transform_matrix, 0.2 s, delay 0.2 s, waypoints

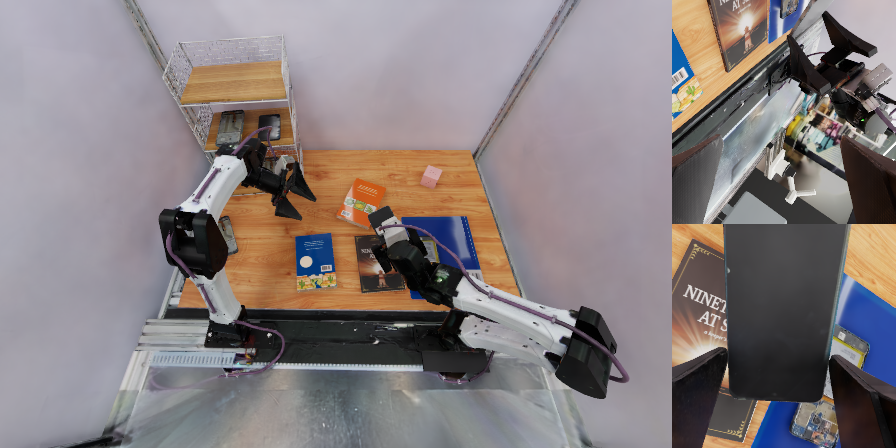R 238 -160 133, 84 15 -52, 37 -87 34, 76. L 316 115 236, -6 -85 -53, 12 -53 84, 84. Camera -114 11 864, 51 2 -86, 2 -100 -1
right matrix: 0.398 0.366 0.841 0.238 0.474 -0.867 0.153 -0.160 0.785 0.338 -0.518 0.133; gripper: 0.076
left matrix: 0.992 0.116 -0.056 0.316 0.014 -0.530 -0.848 0.115 -0.128 0.840 -0.527 0.236; gripper: 0.084

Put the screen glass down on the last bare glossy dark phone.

right matrix: -0.012 0.388 0.922 0.256 0.566 -0.757 0.326 -0.091 0.824 0.525 -0.211 0.174; gripper: 0.062
left matrix: 0.991 0.121 -0.049 0.313 0.019 -0.506 -0.863 0.115 -0.129 0.854 -0.504 0.243
